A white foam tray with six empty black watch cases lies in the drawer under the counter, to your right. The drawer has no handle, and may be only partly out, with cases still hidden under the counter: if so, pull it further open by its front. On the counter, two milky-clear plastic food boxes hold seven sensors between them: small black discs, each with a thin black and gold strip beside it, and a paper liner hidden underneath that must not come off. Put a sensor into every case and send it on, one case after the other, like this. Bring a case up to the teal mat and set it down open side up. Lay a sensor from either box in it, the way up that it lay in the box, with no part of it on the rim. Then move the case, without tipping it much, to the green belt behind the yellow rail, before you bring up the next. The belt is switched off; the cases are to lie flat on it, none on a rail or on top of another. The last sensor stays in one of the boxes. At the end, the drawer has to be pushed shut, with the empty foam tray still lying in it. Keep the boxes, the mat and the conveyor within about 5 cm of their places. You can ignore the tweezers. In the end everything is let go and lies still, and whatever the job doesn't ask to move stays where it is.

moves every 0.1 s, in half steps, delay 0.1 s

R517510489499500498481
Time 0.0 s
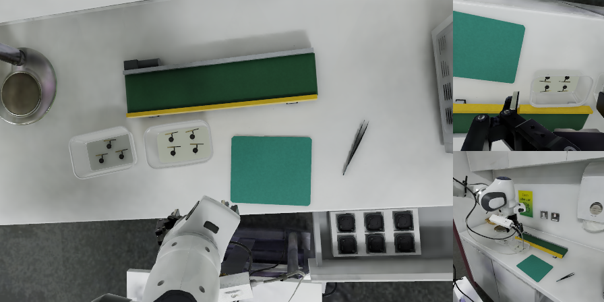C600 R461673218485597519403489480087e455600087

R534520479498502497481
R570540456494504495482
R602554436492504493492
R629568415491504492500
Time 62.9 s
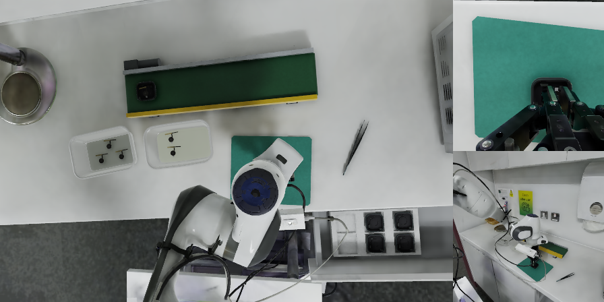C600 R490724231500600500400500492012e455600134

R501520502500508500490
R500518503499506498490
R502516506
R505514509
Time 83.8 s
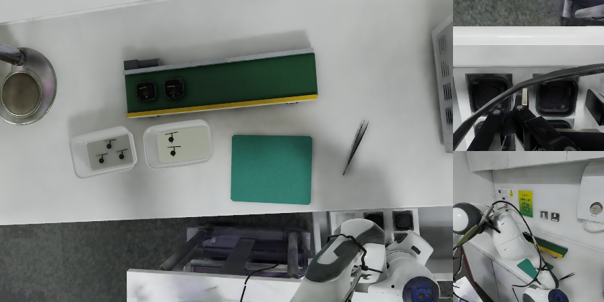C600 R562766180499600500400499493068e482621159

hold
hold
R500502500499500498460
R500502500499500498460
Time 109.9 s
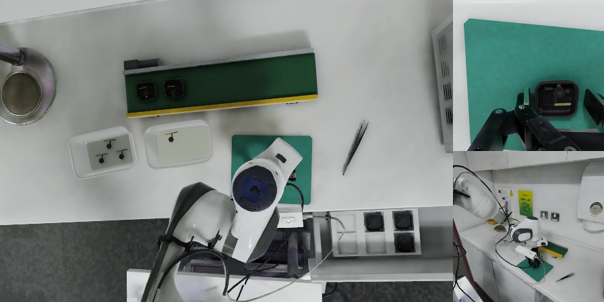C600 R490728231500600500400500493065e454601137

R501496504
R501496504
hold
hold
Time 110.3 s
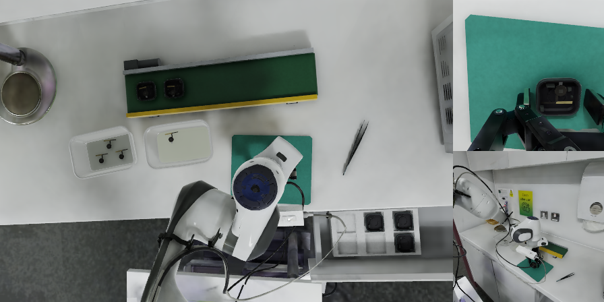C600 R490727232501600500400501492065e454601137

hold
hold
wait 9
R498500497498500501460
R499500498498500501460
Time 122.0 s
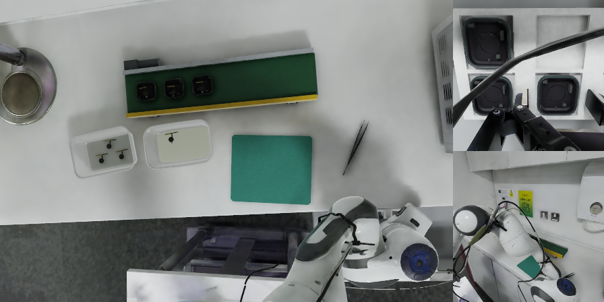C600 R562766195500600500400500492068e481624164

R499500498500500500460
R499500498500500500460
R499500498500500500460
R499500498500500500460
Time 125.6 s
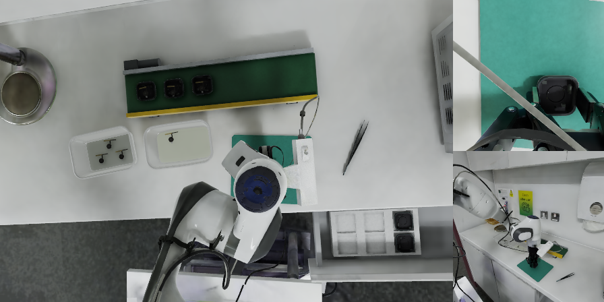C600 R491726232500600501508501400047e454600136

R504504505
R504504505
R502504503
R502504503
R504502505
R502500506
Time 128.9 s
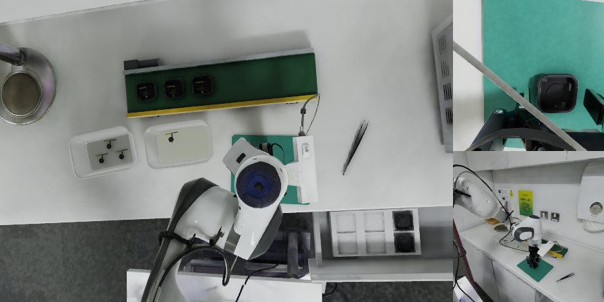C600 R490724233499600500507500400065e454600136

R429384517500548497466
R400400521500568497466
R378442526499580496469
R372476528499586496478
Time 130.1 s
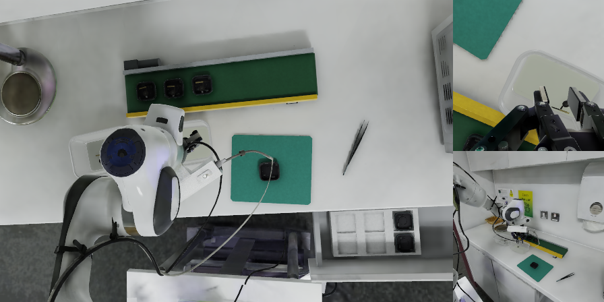C600 R438709247499600500411499454030e446600135

R424514539500562497500
R446510532500548497500
R473508521500532497500
R488504514499520498500
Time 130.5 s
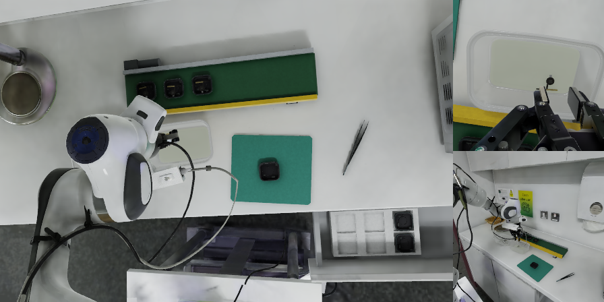C600 R427711251499600500403499478030e442602140

R496504508499512498500
R498504507499508498500
R499504506499506498500
R499504506499506498500
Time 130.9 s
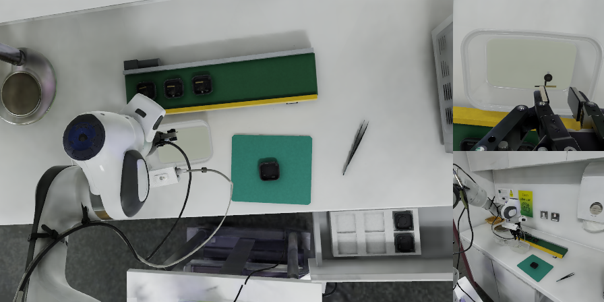C600 R427711251499600500402499481030e441603140

R500504503
R500504503
hold
hold
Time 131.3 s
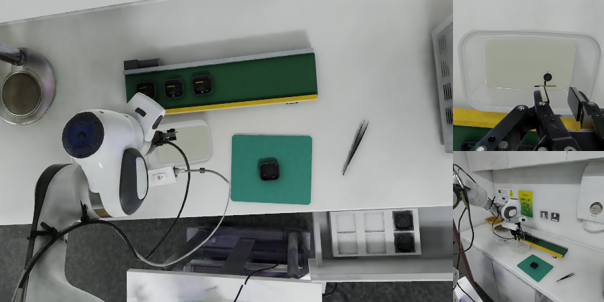C600 R426711252499600500401499483030e441603141

R503498500
hold
hold
hold
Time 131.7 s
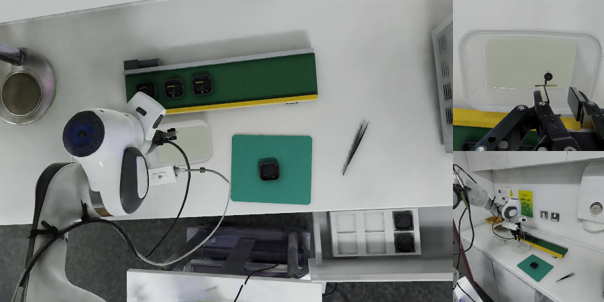C600 R426711252499600500401499483031e441603142

hold
R502514499
R502528499
R502550499
R503568500
R501576502
R501576504
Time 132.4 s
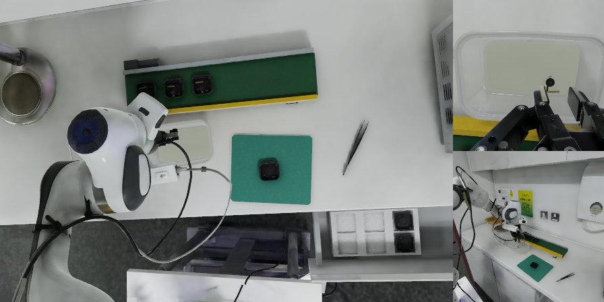C600 R427718251501600497401501483030e440604144

R498562504505498504500
R496546505505498504500
R495530504506496505500
R495518504506496505500
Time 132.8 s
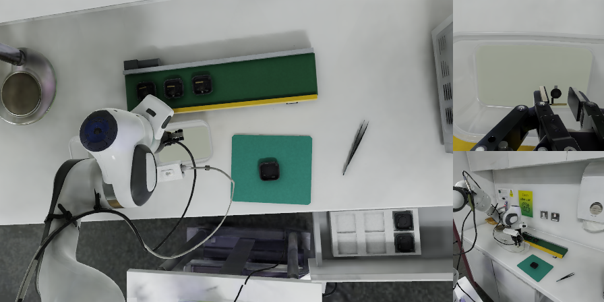C600 R427726252502600497401502483030e438606148

R497512502506496505500
R497508502506496505500
R498508501506498505500
R498508501506496505500
R498508501506496505500
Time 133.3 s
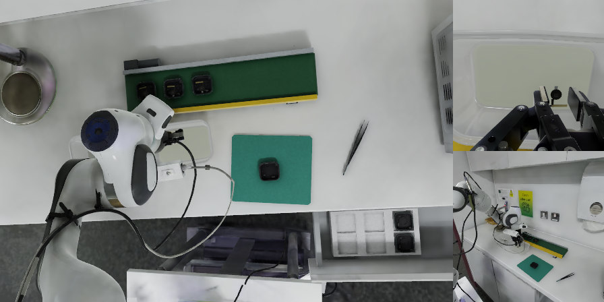C600 R427726252502600498401501483030e438607148

R499506498505496504500
hold
hold
R499494498
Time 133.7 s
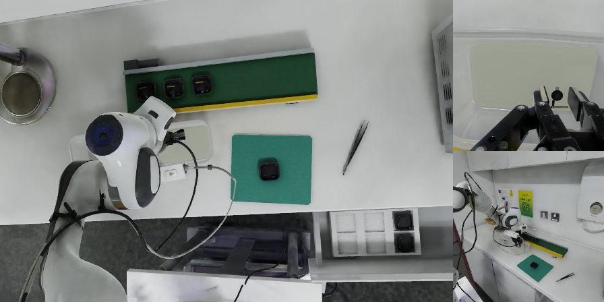C600 R427728252501600500402501482030e438606148

R499492498
R499492498
R500494497
R500496497
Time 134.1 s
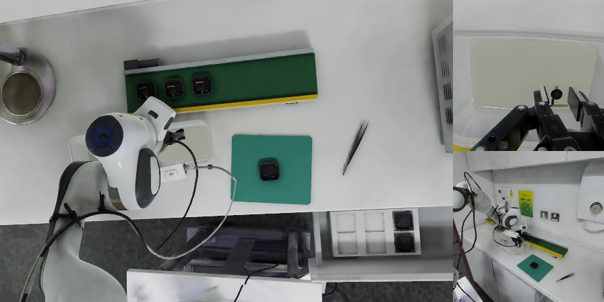C600 R427727252500600500402500482031e438606148

hold
hold
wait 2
R502508499497502500493
R500514500497502500493
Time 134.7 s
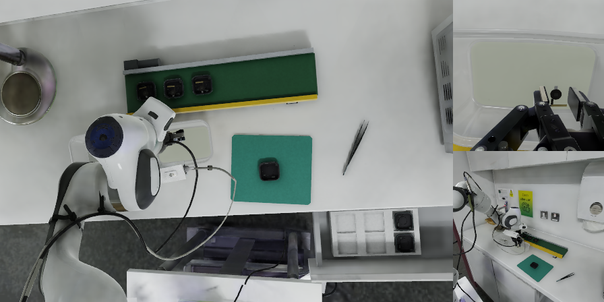C600 R427727252500600500402500482030e439606147

R500514500497502500494
R500514500
R500512503
R499508506
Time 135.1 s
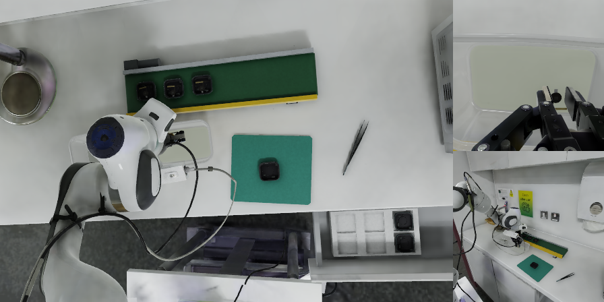C600 R427728251500600500402500482023e439606147

R499508506500500500477
R499508506500500500477
R501508507500500500479
R501506507500500500488
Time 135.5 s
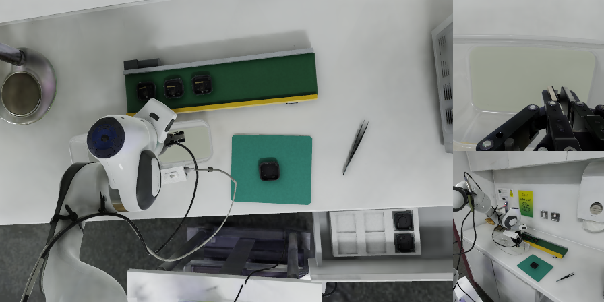C600 R427728251500600500402500482012e438606147

R501506507500500500488
R501506507502500499488
R501506507
R501506507
R501506507
R501506504
R501506504
R500506503
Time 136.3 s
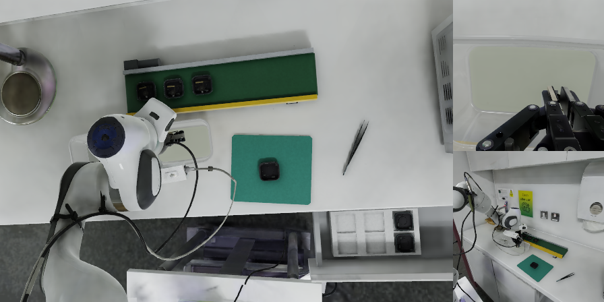C600 R427728252500600500402500482012e438606147

R501500502
R501496502
R501480502
R501466502
R501434502
R502404499
R507374489
R515354481
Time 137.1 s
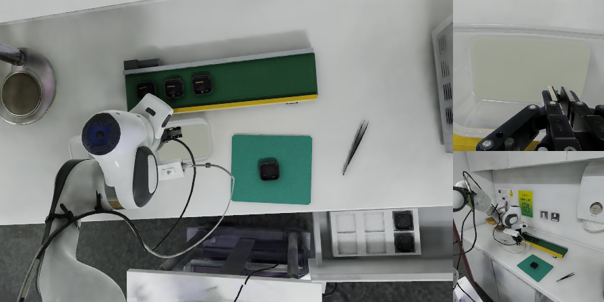C600 R425721255499600501402499481012e439605146

R563376461496504498490
R611406444496508495490
R655448429496510495490
R676480417495508496490
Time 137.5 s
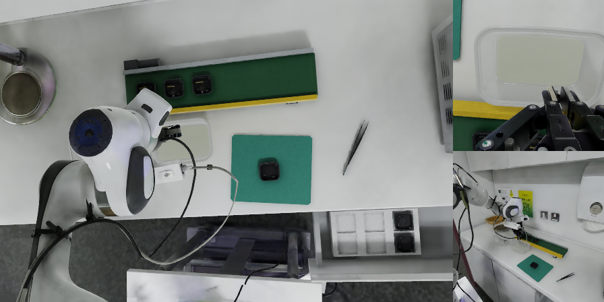C600 R436707253499600502401500484012e444602140

R679498407496506498490
R673506407497506500490
R664514411
R658522416502504499490
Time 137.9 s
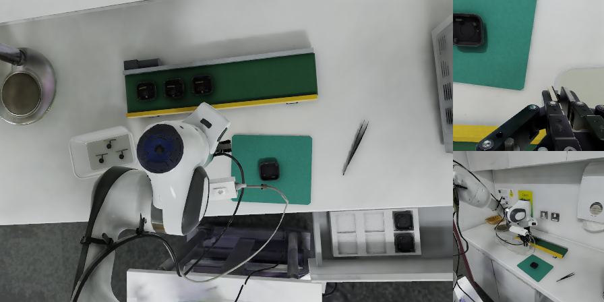C600 R464710244499600499401499489012e450600135

R640534422502504499490
R623542430
R593548443502502499490
R567550456
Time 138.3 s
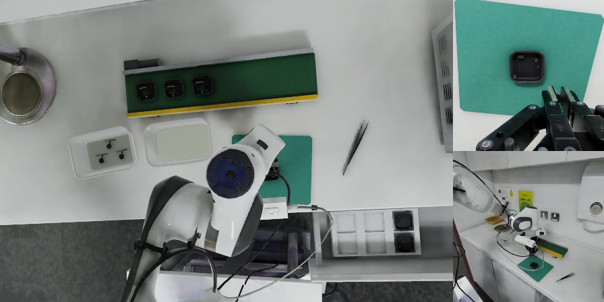C600 R485717235500600499400500492012e454600134

R536544472
R515538483
R501522492
R497508492
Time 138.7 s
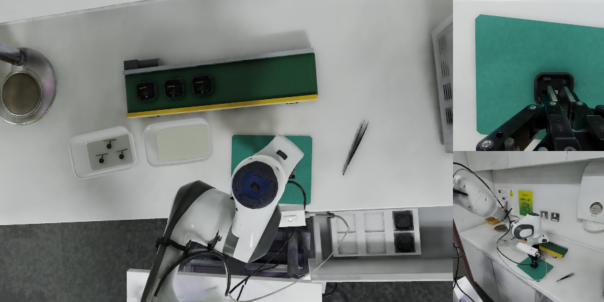C600 R491724232501600499400501492012e455600135

R497498492
R495494494
R495492494
R494492492
R495492491
R495494491
R494492492
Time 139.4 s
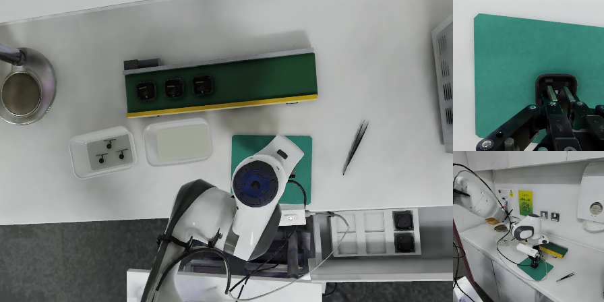C600 R491724232501600499400501491012e455600136

R495494494
R495494496
R496498498
hold
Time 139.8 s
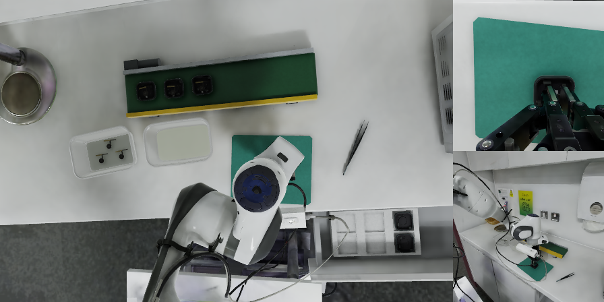C600 R490723231500600500400500492012e455600134

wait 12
R503504500
R502508499500502500490
R502514499
R500522497
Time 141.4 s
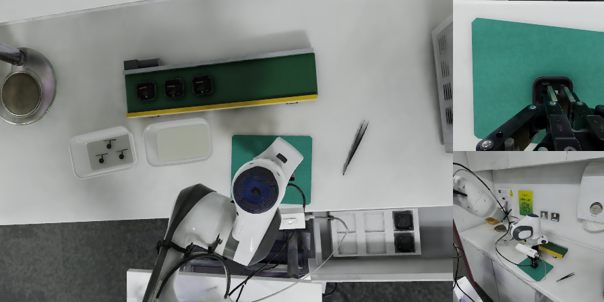C600 R490724231500600500400500491012e455600135

R499518498
R499514498
R499506498
R497502500
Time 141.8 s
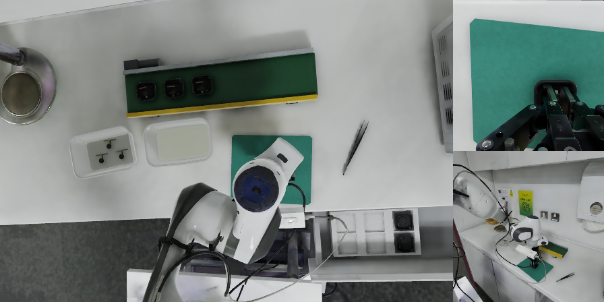C600 R490726231500600499400500492012e455600136

R497502500
hold
R498502497500500500514
R499500498500500500506
R499500498500500500506
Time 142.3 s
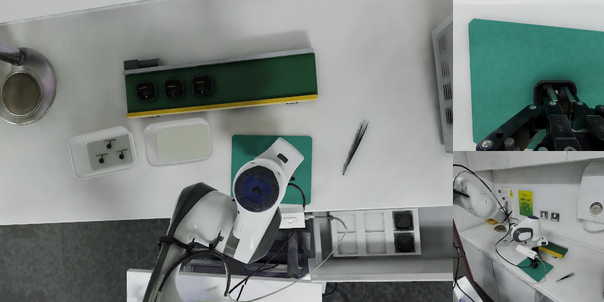C600 R490726231500600500400500493020e455600136

hold
R499486498
R499472498
R502468503
R505462506
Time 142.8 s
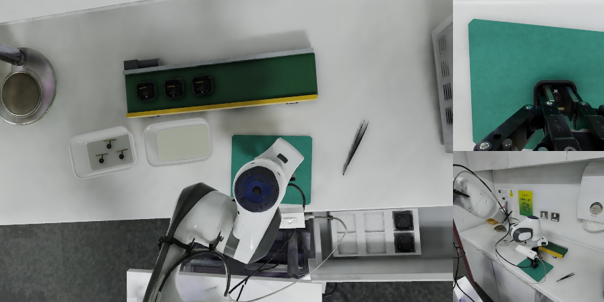C600 R490726231500600500400500493018e455600136

R504466505500500500540
R504474499497500500540
R504480495496500501540
R504482492496500501536
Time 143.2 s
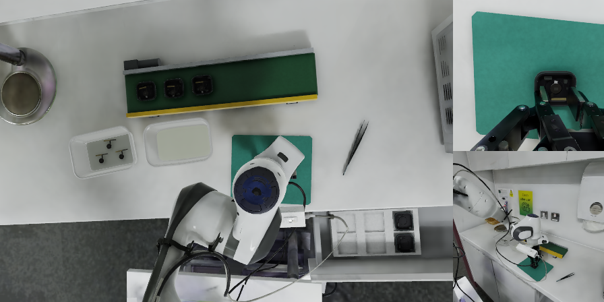C600 R490724233500600502400500492038e455600135

R504482492496500501527
R504482492496500501517
R504484492496500501509
R504488495
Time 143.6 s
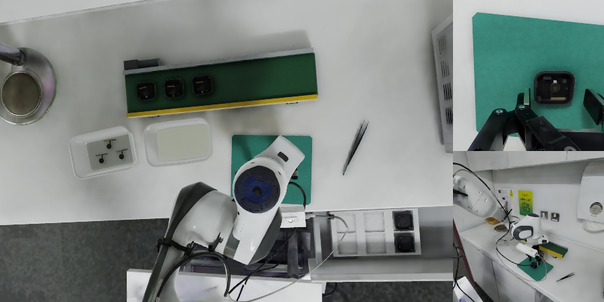C600 R490722233499600501400499493065e455600134

R504494495
R502498496
hold
hold
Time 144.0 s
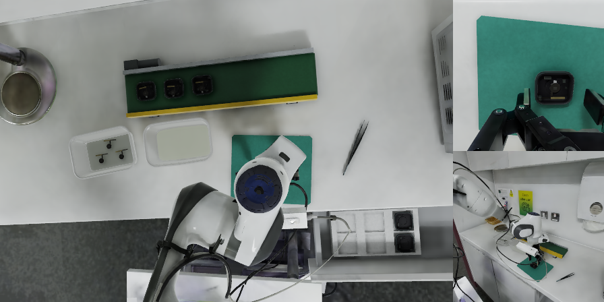C600 R491721232499600500400499492065e455600134

hold
hold
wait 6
R498518501
R498534501500502500500
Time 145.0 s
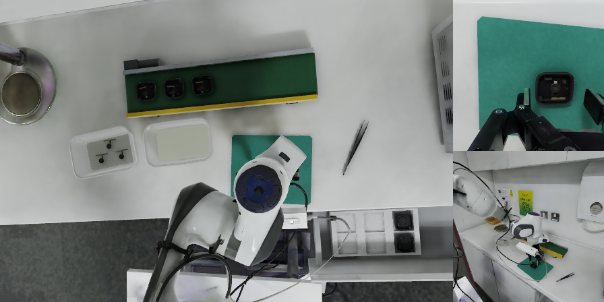C600 R491721232499600500400499492065e455600134

R498542501
R501546507
R500536513
R499526516
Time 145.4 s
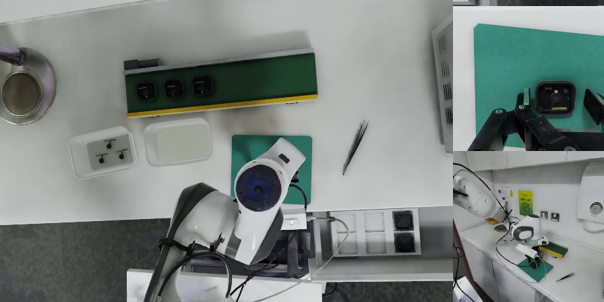C600 R491725230500600497400500493065e455600135

R498518517
R498512517506502501500
R498510517506502501500
R500510513
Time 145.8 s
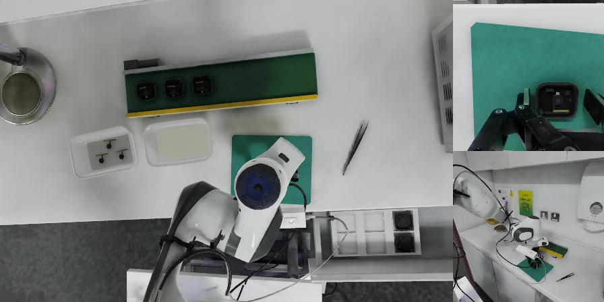C600 R491727231500600498400500493065e454601137

R501508507
R501506504
hold
hold
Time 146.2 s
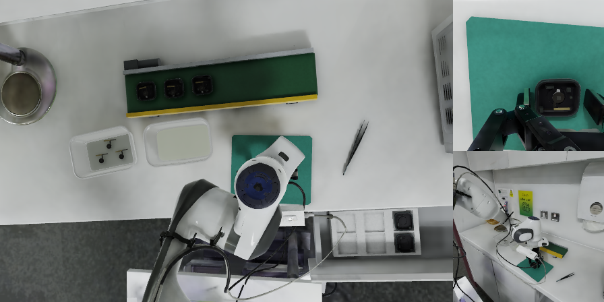C600 R491728232500600499400500494065e454601138

hold
hold
hold
hold
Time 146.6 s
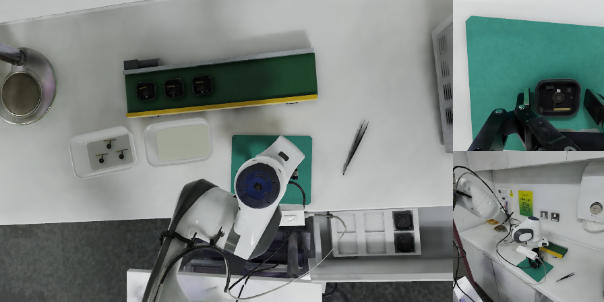C600 R491728232500600499400500494065e454601138

hold
hold
hold
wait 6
R500498500500500500460
